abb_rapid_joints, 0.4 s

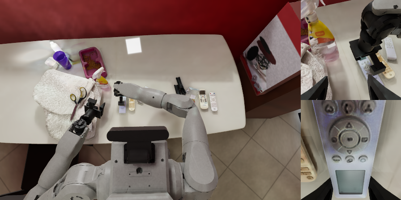R joints -57 -8 91 69 47 19 69, 560 154 22, 17 0 -99, 1 100 0, 48. L joints -36 46 8 -135 43 32 -5, 420 266 230, 81 -32 -50, -37 -93 0, 55. Camera 79 -27 1302, 31 -2 -95, -2 -100 1
T_ROB_R: MoveAbsJ [-57.0,-7.9,90.7,69.5,46.8,19.3,69.2], vmax, fine, tool0;
T_ROB_R: g_MoveTo 47.5;
T_ROB_L: MoveAbsJ [-35.8,45.7,7.6,-135.1,43.1,32.5,-5.1], vmax, fine, tool0;
T_ROB_L: g_MoveTo 54.8;

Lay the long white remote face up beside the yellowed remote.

T_ROB_R: MoveAbsJ [-55.8,-7.8,88.9,69.1,48.7,20.0,69.3], vmax, fine, tool0;
T_ROB_R: g_MoveTo 62.6;
T_ROB_L: MoveAbsJ [-36.2,45.9,8.1,-135.0,43.3,32.2,-4.8], vmax, fine, tool0;
T_ROB_L: g_MoveTo 55.7;
